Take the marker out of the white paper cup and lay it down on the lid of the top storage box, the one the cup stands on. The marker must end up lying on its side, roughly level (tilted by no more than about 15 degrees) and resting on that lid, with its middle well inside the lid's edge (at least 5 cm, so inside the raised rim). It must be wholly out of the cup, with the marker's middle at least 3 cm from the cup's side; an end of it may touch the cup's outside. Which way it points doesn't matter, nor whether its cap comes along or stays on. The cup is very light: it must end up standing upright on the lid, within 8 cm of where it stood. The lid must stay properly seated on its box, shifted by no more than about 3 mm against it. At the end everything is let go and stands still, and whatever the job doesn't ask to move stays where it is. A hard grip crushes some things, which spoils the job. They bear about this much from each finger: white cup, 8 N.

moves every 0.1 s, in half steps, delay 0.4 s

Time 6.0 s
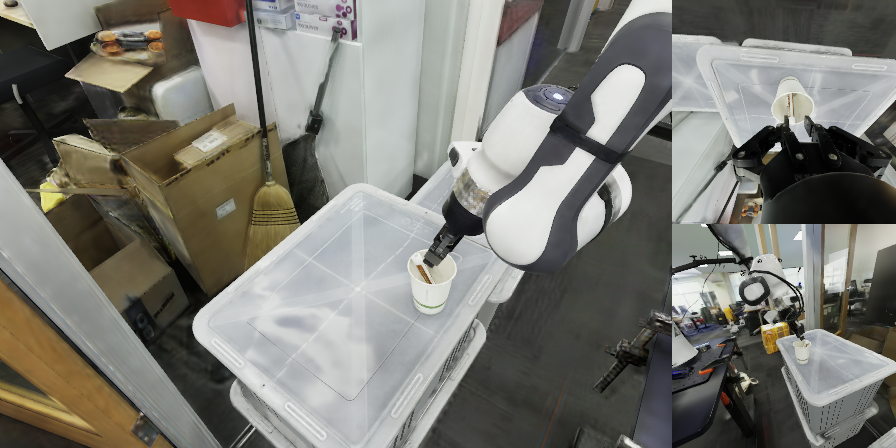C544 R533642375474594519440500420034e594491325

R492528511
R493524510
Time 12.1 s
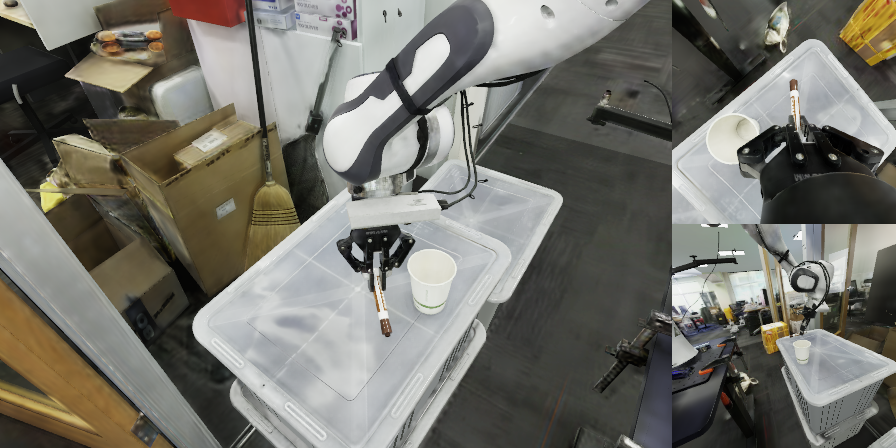C544 R507648362499591459401494489017e576512328

R448542466467524499490
R452544471473520501490
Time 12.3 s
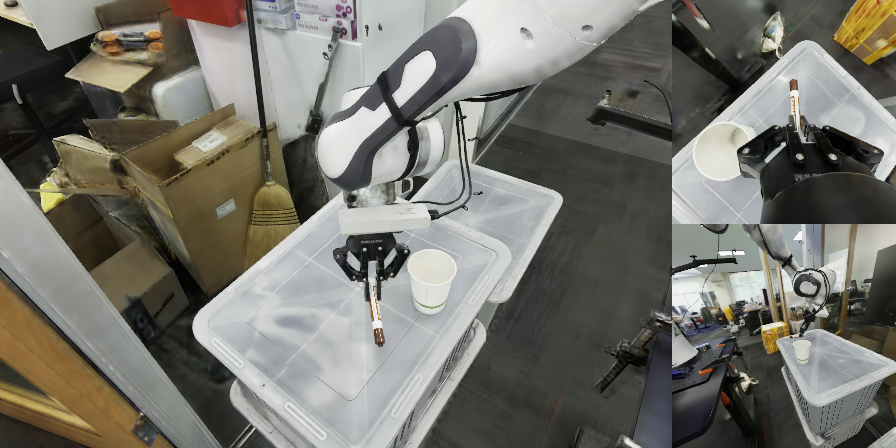C544 R505653360499589453400496496017e575517330

R453540472478514504490
R455534474481512503490
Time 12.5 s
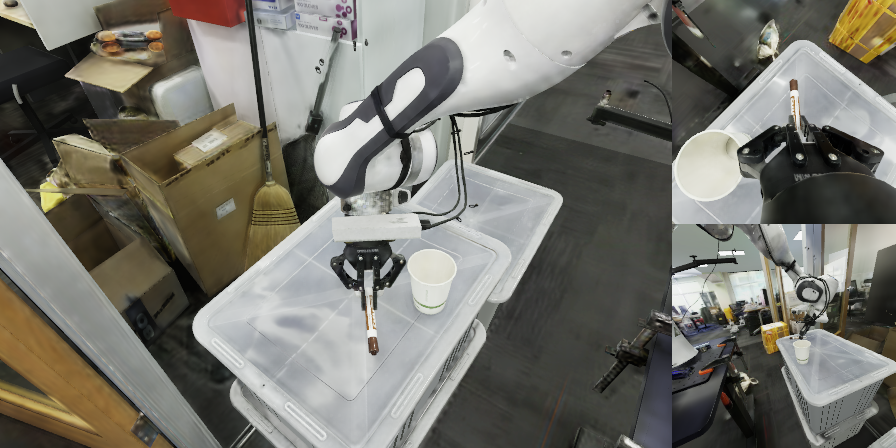C544 R503658359498586449400499502017e574523332

R458528473482510505490
R463514476484508506490
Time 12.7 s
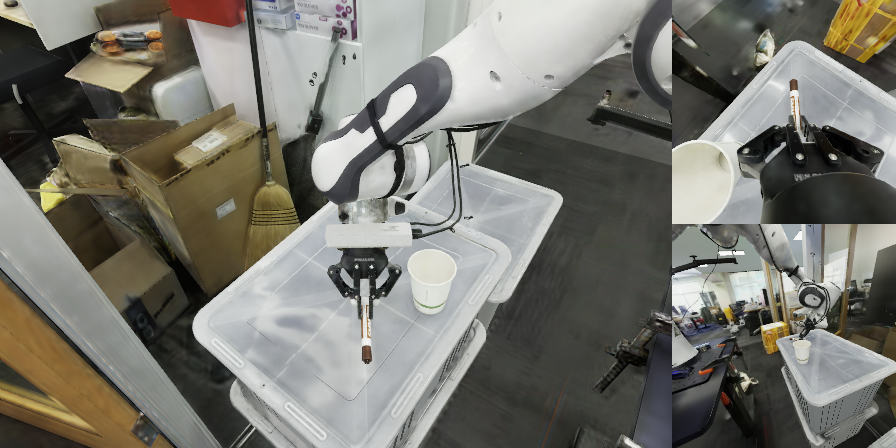C544 R502662358497583445400501507017e573529333

R466510479485508507490
R469504481485506507490
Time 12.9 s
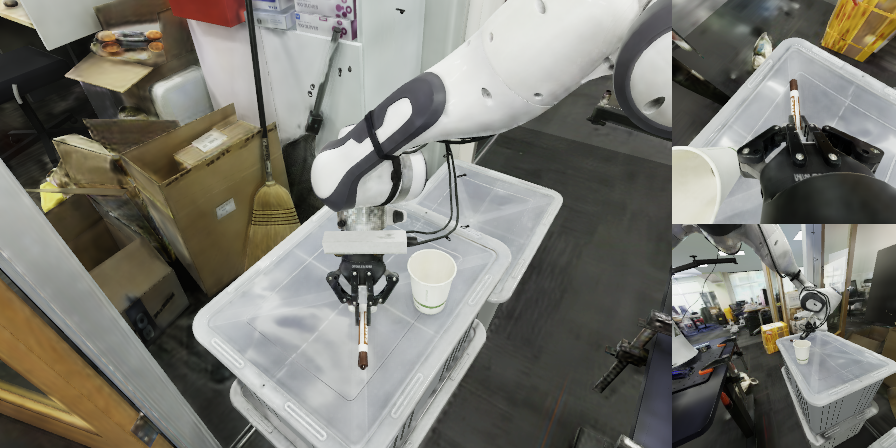C544 R501666357497582443400502509017e572534334

R470502479487506505490
R473504479487504505490
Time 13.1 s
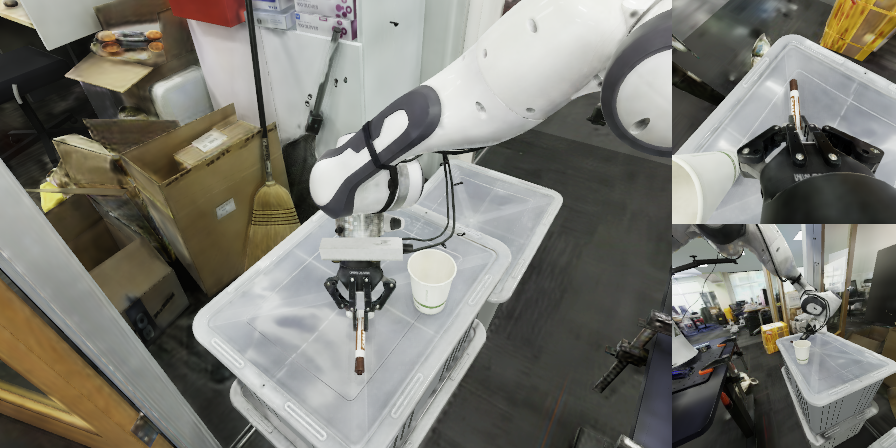C544 R499669356496582442401503510017e572537334

R473506479488504506490
R473508479488504506490
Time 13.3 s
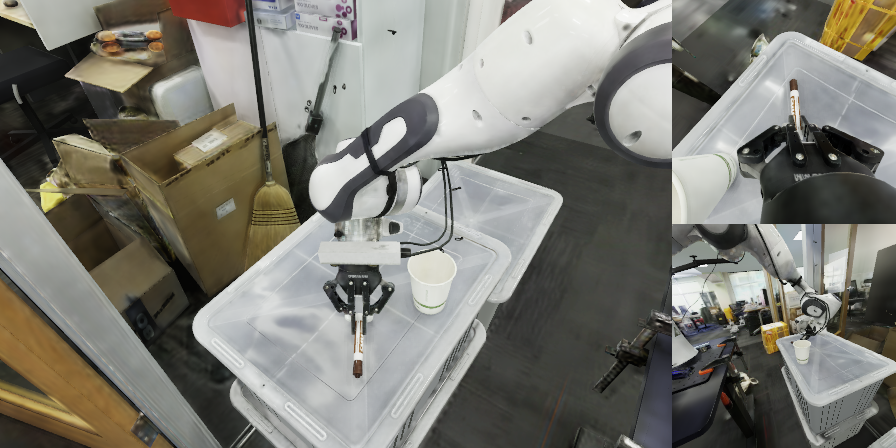C544 R499671356496581442401503511017e571539335

R476506478488504506490
R476502478488504506490
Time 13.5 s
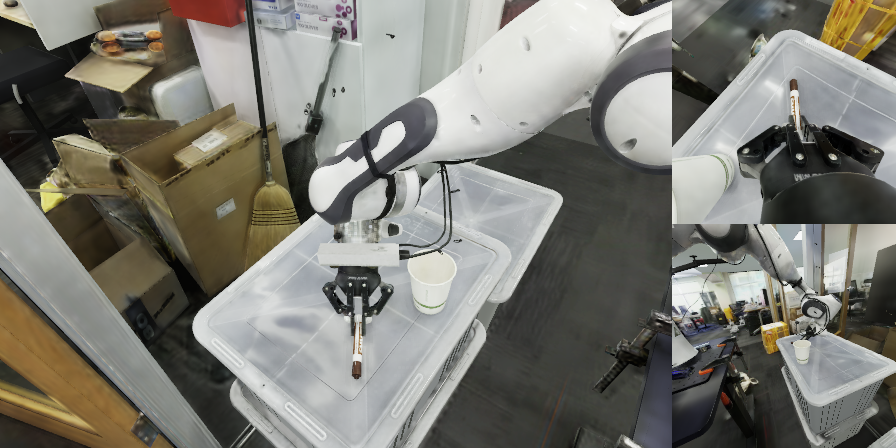C544 R499672356496581442401503511017e571540335

R476498478488504506490
R476494478488504506490
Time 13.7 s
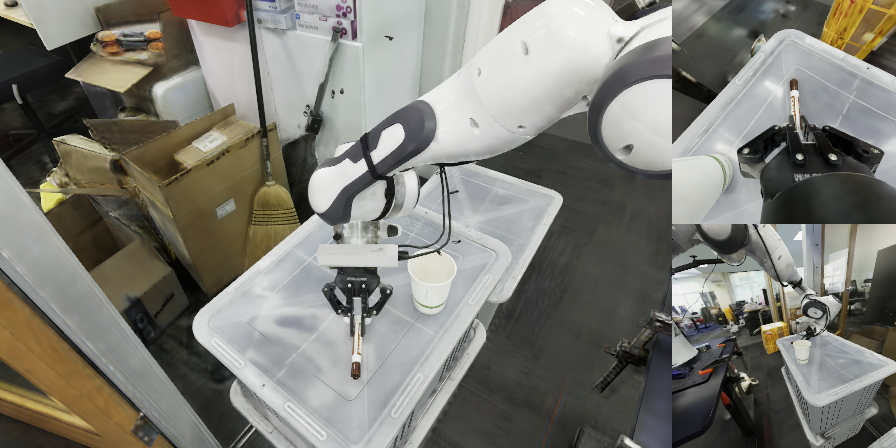C544 R498673356496581442401503511017e571542335

R478494480488504506490
R479492478488504506490
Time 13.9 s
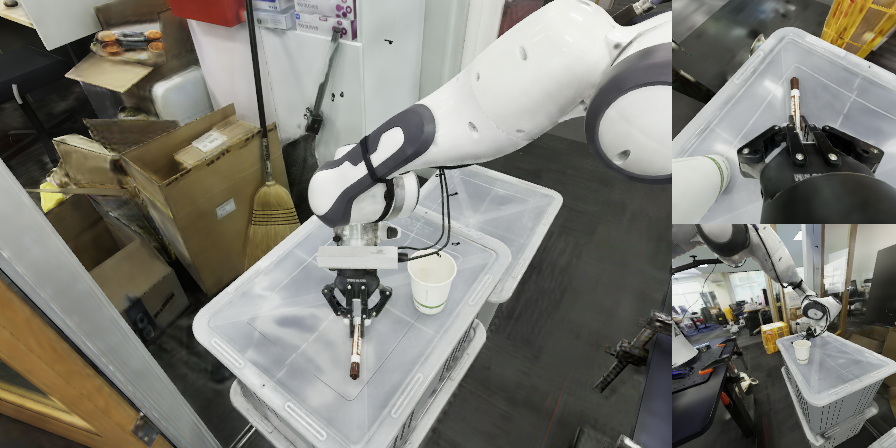C544 R498674356496581442401503511017e571543335

R483494483491504506490
R488494489493502503490
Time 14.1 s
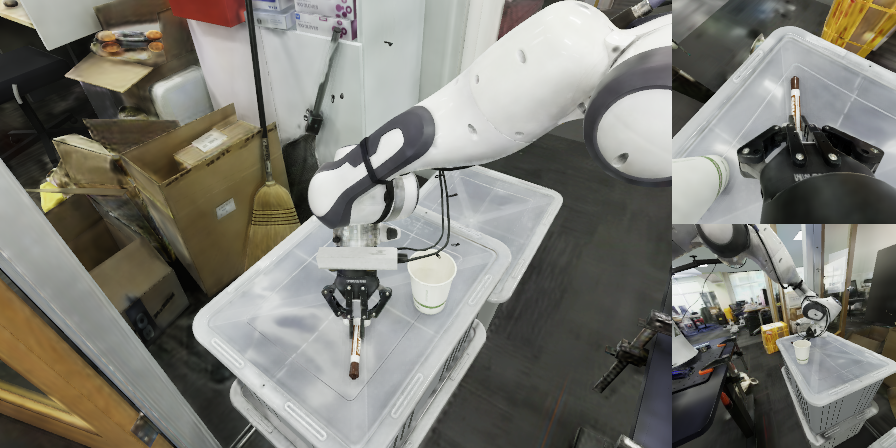C544 R498674356496581441401503511017e571543335

R496494495
R498496499
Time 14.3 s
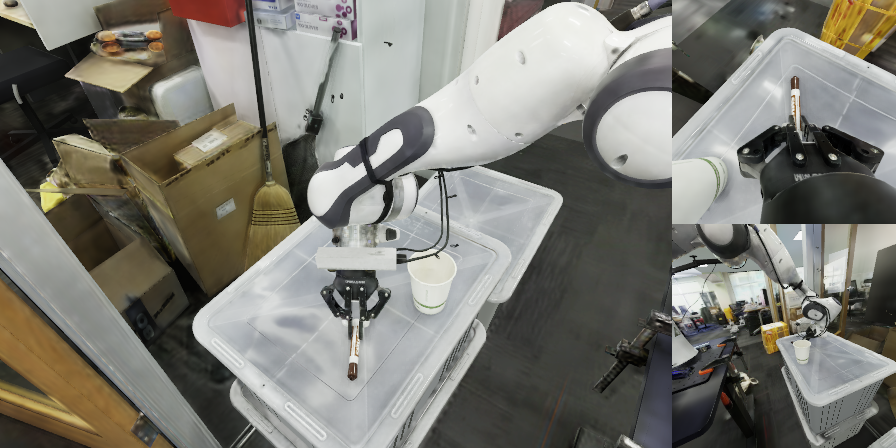C544 R497674355495580440401502512017e571544335

R500496500
hold
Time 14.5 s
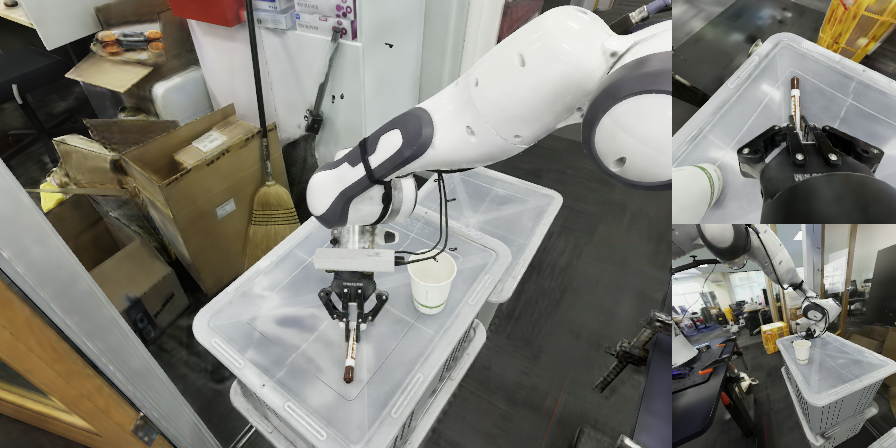C544 R495674354493578438401501513017e571545335

hold
hold
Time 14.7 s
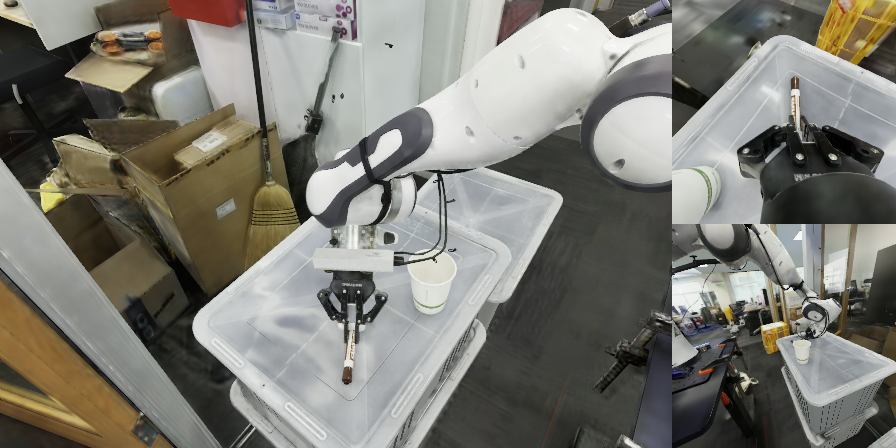C544 R495673353493578438401501513017e571545335

hold
R503498500500500500523
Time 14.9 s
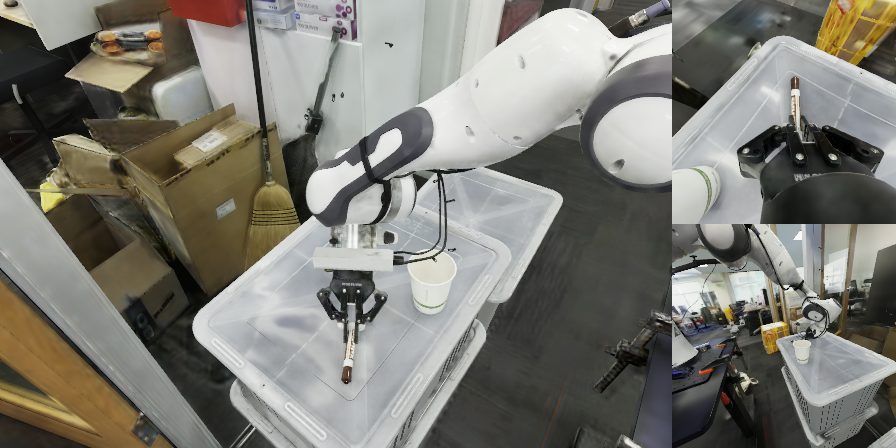C544 R495673353493578437401501513017e571545335

R503498500500500500523
R503496500500500500536
R503494500500500500528
R502474504500500500536
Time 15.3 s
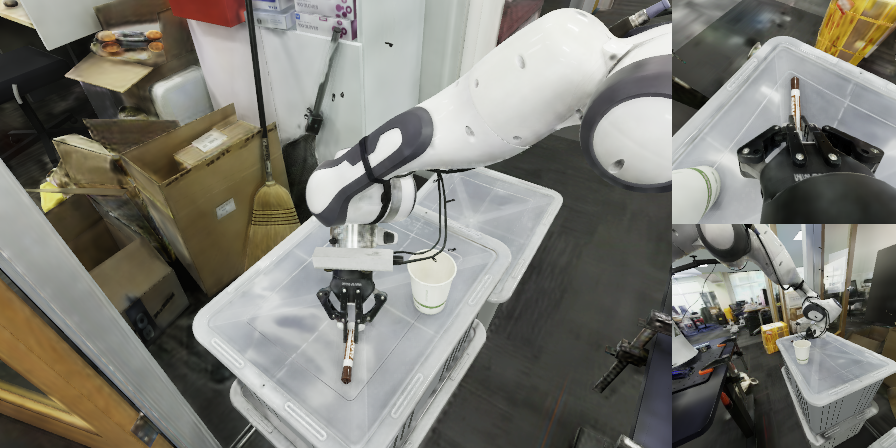C544 R495673353493578437401501513017e571545335

R503456509500500500526
R505420518500500500535
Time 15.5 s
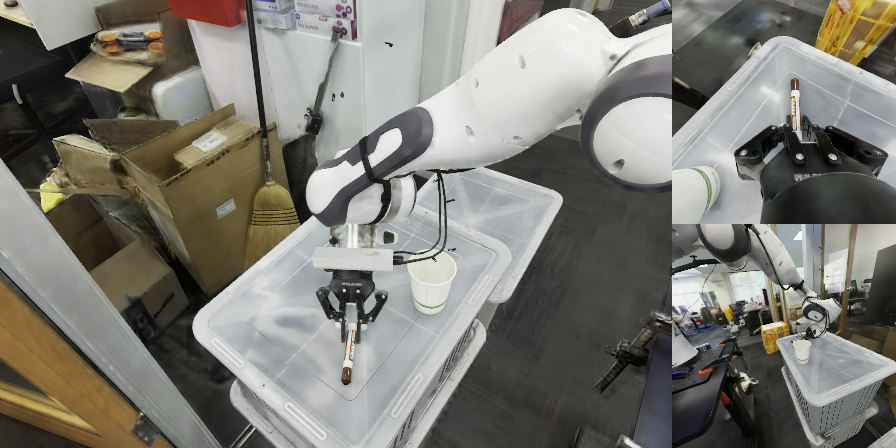C544 R495673353493578437401501513035e571545335

R508390523500500500525
R513374524501500498516
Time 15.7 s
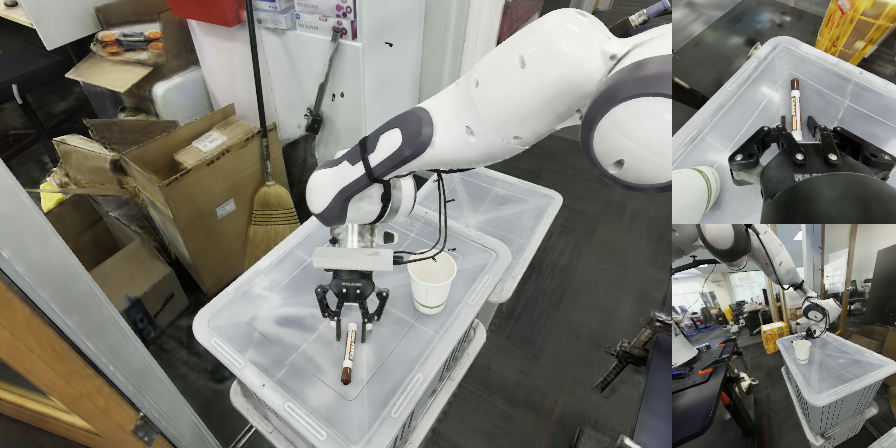C544 R495673354493578437401501513054e571545335

R518370523501500498506
R522406510
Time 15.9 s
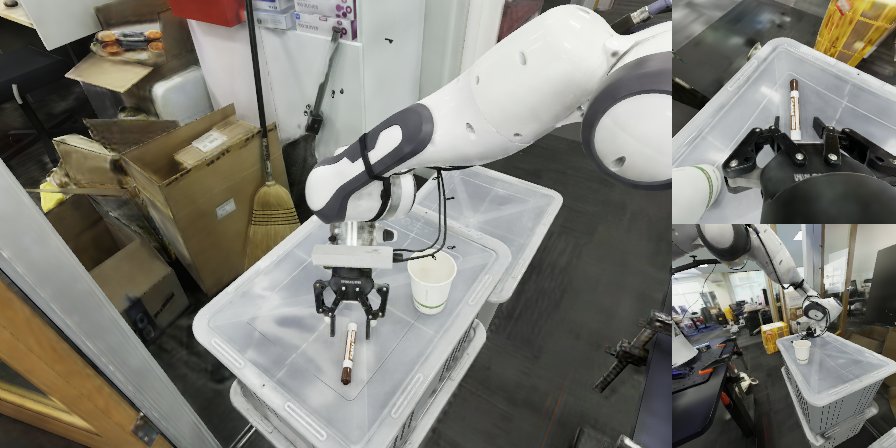C544 R494670355492578437401500513073e572543335

R524446500502502494500
R525482493503502492500
